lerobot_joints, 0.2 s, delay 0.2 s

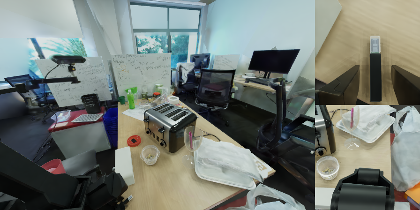R joints -16 93 19 11 -13 -24, 265 -33 16, 48 10 -87, 21 -98 0, 29. Camera 297 -275 523, 45 78 -44, 86 -51 -4
{"j1.pos": -15.5, "j2.pos": 92.7, "j3.pos": 19.0, "j4.pos": 10.6, "j5.pos": -13.1, "j6.pos": -24.4, "grip.pos": 34}

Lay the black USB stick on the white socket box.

{"j1.pos": -15.4, "j2.pos": 93.6, "j3.pos": 18.9, "j4.pos": 11.5, "j5.pos": -13.0, "j6.pos": -24.2, "grip.pos": 34}
